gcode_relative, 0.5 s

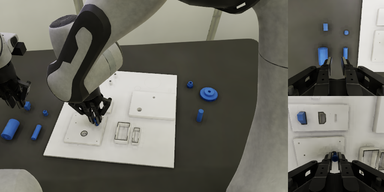R 373 77 47, -9 -8 -99, -26 -96 10, 11. L 403 292 126, 0 0 -100, -26 -97 0, 21. Camera -151 5 702, 67 -10 -74, -15 -99 0

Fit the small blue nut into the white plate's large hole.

T1 G91 G1 X2.3 Y3.8 Z-0.1 A-0.5 B-1.2 C0.5 S0.3
T2 G91 G1 X0.0 Y0.0 Z0.0 A0.0 B0.0 C0.0 S21.5
